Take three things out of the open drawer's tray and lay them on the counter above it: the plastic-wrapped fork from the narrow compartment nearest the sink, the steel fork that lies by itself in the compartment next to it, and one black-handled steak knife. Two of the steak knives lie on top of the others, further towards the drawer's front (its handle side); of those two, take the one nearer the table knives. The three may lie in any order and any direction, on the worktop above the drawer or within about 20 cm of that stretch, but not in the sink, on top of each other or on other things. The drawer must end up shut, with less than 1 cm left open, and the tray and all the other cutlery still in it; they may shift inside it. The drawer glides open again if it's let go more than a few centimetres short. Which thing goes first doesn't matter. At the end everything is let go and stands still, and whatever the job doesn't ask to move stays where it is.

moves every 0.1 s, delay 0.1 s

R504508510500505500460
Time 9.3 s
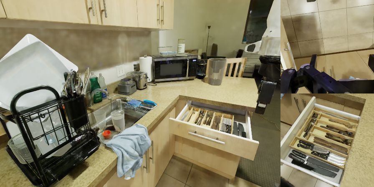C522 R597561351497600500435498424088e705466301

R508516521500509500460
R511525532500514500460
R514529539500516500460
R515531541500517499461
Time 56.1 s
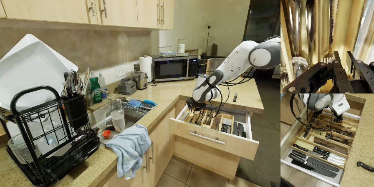C522 R602649503494596529416480551017e638520396

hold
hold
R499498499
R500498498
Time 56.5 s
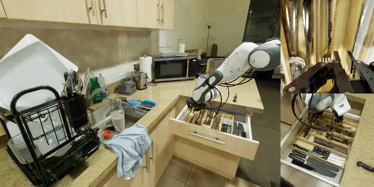C522 R602649504493595529416479550017e638522396

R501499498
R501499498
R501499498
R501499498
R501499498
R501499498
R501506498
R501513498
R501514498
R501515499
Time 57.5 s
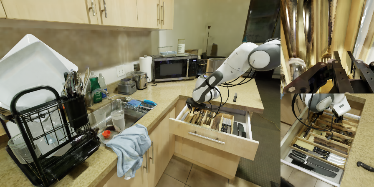C522 R602650504494596529416479550017e638522396

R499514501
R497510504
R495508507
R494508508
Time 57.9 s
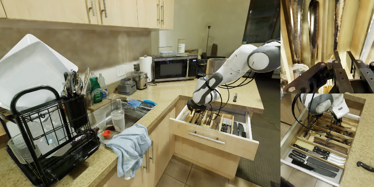C522 R603654502494596527416480551017e638524397

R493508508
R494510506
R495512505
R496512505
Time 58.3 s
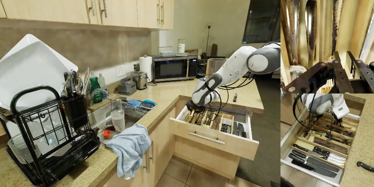C522 R602655503494596528416480550017e638526397

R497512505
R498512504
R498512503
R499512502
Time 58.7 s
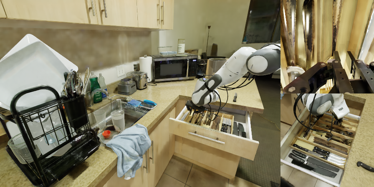C522 R602655504494596528416479550017e638527397

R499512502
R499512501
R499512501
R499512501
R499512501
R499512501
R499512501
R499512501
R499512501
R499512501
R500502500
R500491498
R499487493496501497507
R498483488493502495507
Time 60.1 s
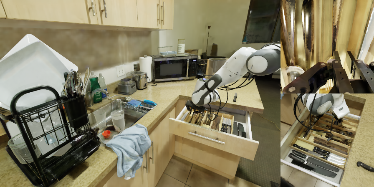C522 R601655504494596528416479550018e637527397

R496481484491503493506
R494480483491503492500
R496482485491504492500
R500486488493504493500
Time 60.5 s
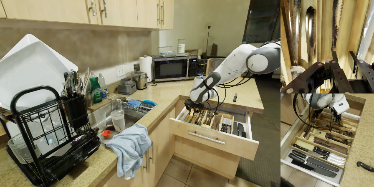C522 R600652500498598521415487551024e635525396

R503488490494504493500
R505489491494504493500
R505489491494504493500
R504488492495503493500
